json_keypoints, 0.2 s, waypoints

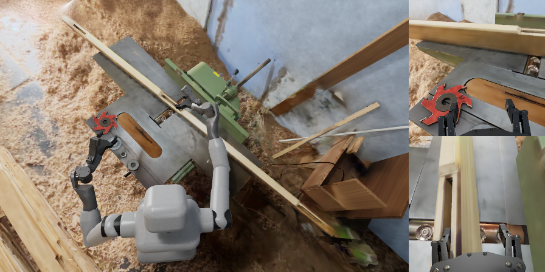R 718 -74 122, 56 58 -59, 75 -66 6, 72. L 469 326 149, 93 -27 -26, -29 -96 -1, 72. Camera 4 6 1329, 36 -17 -92, -6 -99 16
{"right": {"points": [650.5, -143.5, 192.4, 683.3, -43.1, 119.0, 752.3, -104.4, 124.2]}, "left": {"points": [358.2, 358.4, 180.5, 456.0, 281.3, 148.6, 482.5, 369.8, 149.5]}}

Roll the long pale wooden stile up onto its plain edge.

{"right": {"points": [664.2, -151.5, 184.2, 693.1, -48.1, 113.3, 763.2, -108.4, 114.4]}}
